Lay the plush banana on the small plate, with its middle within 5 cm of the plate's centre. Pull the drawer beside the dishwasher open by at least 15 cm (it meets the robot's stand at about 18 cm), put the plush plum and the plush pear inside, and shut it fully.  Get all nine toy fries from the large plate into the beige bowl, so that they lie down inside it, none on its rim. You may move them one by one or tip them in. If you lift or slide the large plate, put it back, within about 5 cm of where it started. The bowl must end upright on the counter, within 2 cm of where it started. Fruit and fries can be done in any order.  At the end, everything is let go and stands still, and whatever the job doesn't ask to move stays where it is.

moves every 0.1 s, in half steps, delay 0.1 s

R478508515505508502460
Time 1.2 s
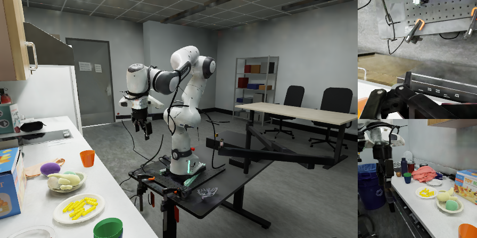C512 R458573495498595532564525428088e531483565

R458516531510516505460
R436524546516524507463
R422528554518528508472
R416530554519530510481
R412530551519530510490
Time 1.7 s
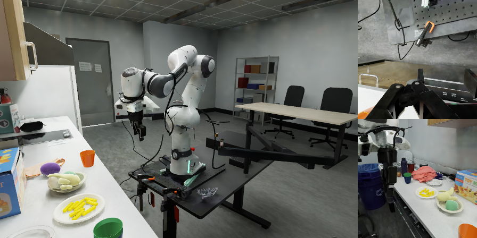C512 R451577501499592539556532424054e529482560

R414526548517530511500
R411524547517530511500
R411522547516530509500
R411522547516530509500
R412524549516530507500
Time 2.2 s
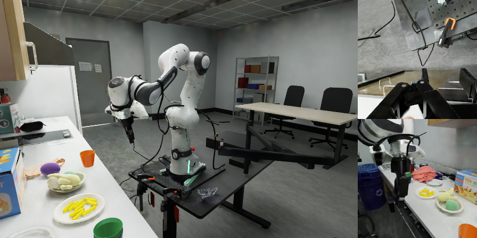C512 R439582511502588548542543420048e522479552

R412524551516532507500
R413526553514532508500
R411526554514530508500
R412526555514530508500
R415526557513528506500
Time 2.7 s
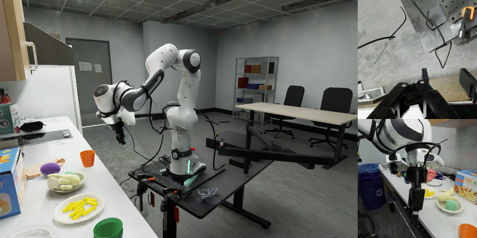C512 R425588523509583555524552418048e509477544

R415528558511528506500
R416528560510530505500
R417528562508528505500
R417528562508528505500
R419530563508528505500
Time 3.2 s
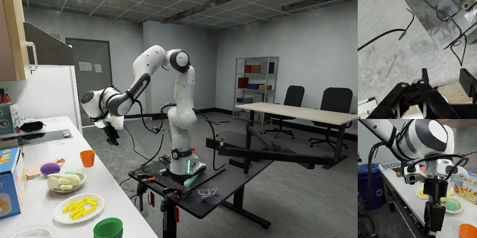C512 R414592534517580558511557418048e496478540

R420530565506528504500
R421530567504526505500
R422530569503526503500
R423530573503526503500
R425532572503526503500
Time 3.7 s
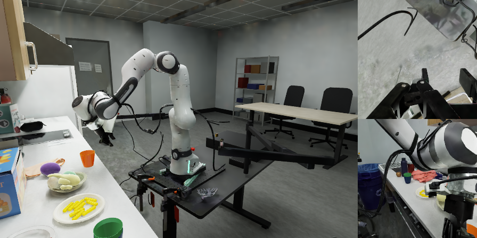C512 R402599547527579556496559419048e482481538

R427534571499526503500
R429536572496526501500
R433536571492526501500
R435536570489524500500
R437536569485522499500
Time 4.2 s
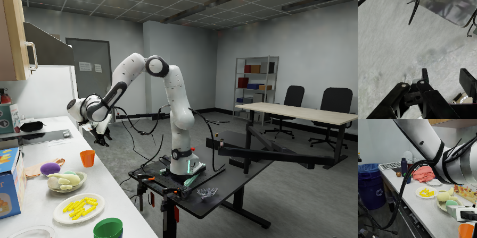C512 R393605561535579551483558421048e470486539

R437538571481520501500
R440540572478520500500
R443540574475520501500
R443542574471518503500
R445544575467518504500
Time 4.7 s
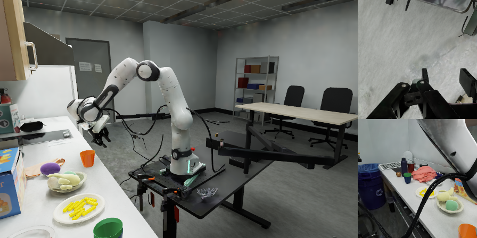C512 R385612575541584536471549418048e460492543

R447546574463516504500
R450548575459516505500
R453548567454514509500
R457548561451512512500
R462546551448510516500
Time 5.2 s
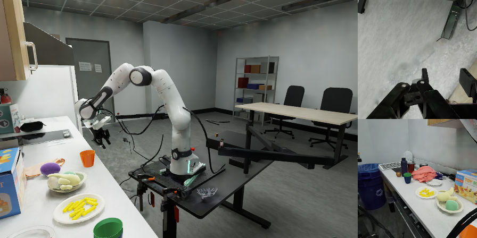C512 R379620588541590510460528413048e452499553

R466544541447510518500
R468540529448508520500
R472538522448506520500
R475536514448506522500
R479534506447506525500
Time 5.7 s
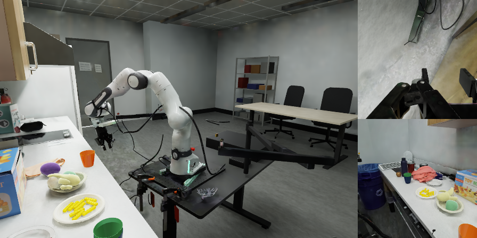C512 R377629595532592477452494412048e449505565

R483530500447506525500
R486526497447506525500
R487522490447506525500
R490520485448506526500
R492520479446506527500
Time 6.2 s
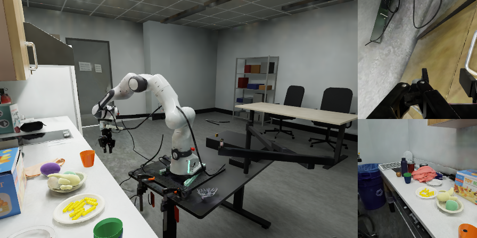C512 R377636595516584448451461422048e449511577

R493520475447508529500
R493514475447508529500
R491510478449508530500
R493508475449510530500
R491508471450510532500
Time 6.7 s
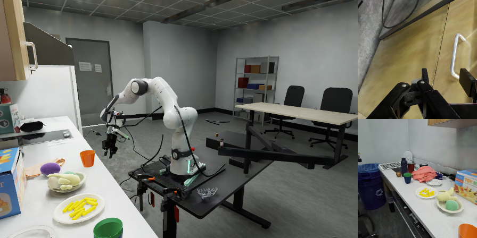C512 R378641590500565424455432442048e451518588

R493512466452512531500
R495512465455510528500
R494510468463510525500
R494504472469508520500
R492498479475506518500
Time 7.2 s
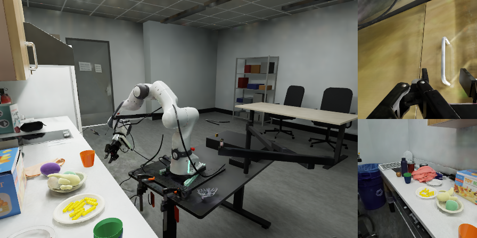C512 R379645584485543411464414465048e453526597

R494494483478504515500
R492492486480504514500
R493492488482504514500
R494494490482506514500
R495494491483504513500
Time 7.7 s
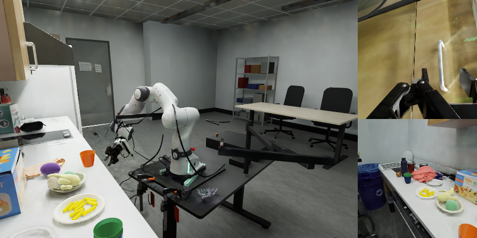C512 R379647579481532407468408475048e454531601

R495492498487504511500
R494490502490502508500
R491486505494502507500
R491484505494502507500
R491484505494500507500
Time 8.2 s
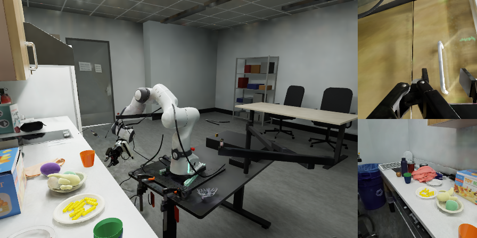C512 R379648578478527406470407479048e454534602

R491484505494500507500
R494488507495500504500
R496494506
hold
hold
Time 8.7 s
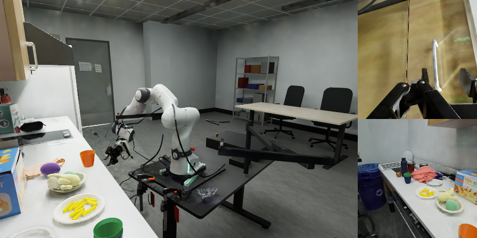C512 R378646579478525406473406482048e454534603

hold
hold
hold
hold
hold
R496506478502500499483
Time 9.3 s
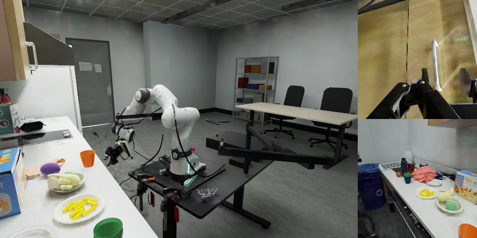C512 R378646579478524406473405482048e454535603

R490514459502500499483
R487522439502500499485
R486530424504500499494
R489534427
R492532435506502498500
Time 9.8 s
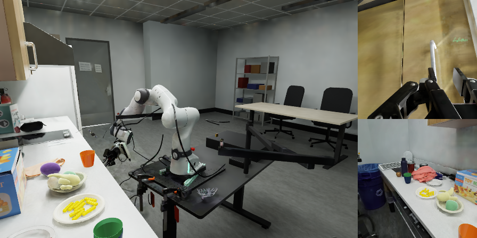C512 R376647573478522405474405484031e453536602

R494528446507502497500
R496524456507504497500
R500520472508504499500
R502516484508502499500
R506514493507502497469
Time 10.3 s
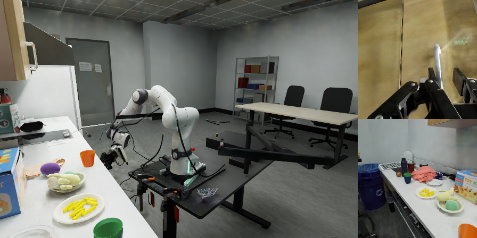C512 R373650563478521405474405485031e450536599

R507512495507502497469
R507512495507502497472
R507512495507502497481
R505504496504502499490
R504502494504502499491
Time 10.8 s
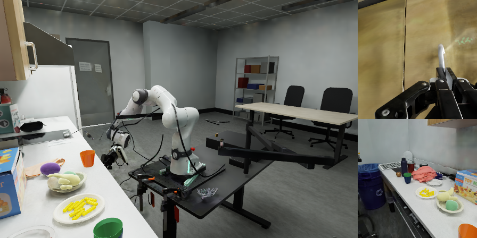C512 R373651562478523405473405483009e450536599

R504502494504500499491
R504502494504500499491
R504502494
R504502494
R505502496
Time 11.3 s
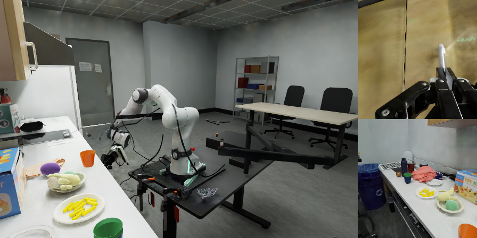C512 R373651562477525406473406482009e450535599

R505502496
R525502510
R548502524
R571502539
R592502555
R607502566
R615502571
